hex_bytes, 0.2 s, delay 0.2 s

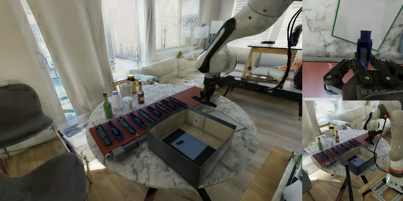R 335 418 767, -3 100 3, -78 -1 -63, 37. Camera 510, -1 46 89, 100 3 0

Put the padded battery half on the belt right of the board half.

6038438207F28047F6FED
